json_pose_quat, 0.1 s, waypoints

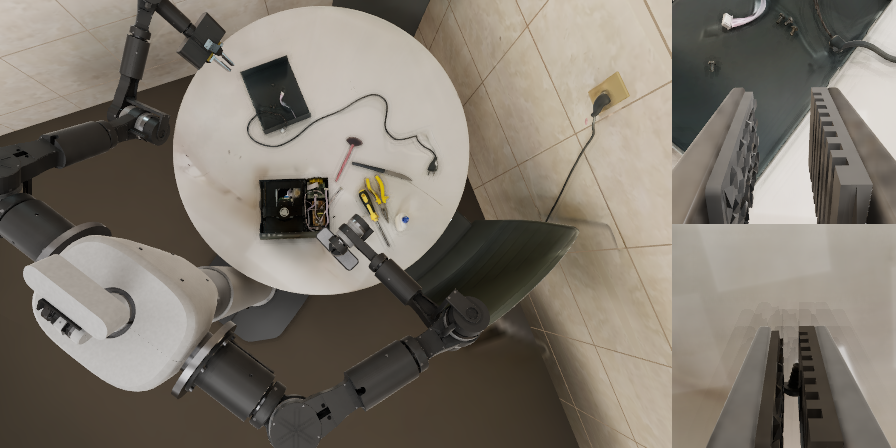R 352 -256 38, -1 0 -100, -18 -98 0, 5. L 629 368 139, 5 -71 -71, -100 -7 -1, 15. Camera 298 -293 1338, 10 7 -99, 58 -81 0
{"right": {"position": [0.352, -0.256, 0.038], "rotation": [0.002, -0.996, 0.091, 0.005], "gripper": 0.005}, "left": {"position": [0.629, 0.368, 0.139], "rotation": [0.259, 0.675, -0.631, 0.282], "gripper": 0.015}}

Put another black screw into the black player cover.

{"right": {"position": [0.353, -0.256, 0.049], "rotation": [0.000, -0.996, 0.094, 0.003], "gripper": 0.000}, "left": {"position": [0.630, 0.367, 0.139], "rotation": [0.259, 0.673, -0.632, 0.283], "gripper": 0.014}}
